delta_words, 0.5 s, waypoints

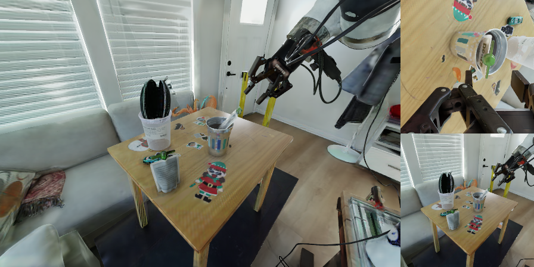R 168 160 482, -58 81 -4, -81 -58 -1, 52. Camera 377, 0 53 85, 100 -1 0

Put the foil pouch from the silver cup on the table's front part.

R left 44 down 51 near 7 cw 9 open 1
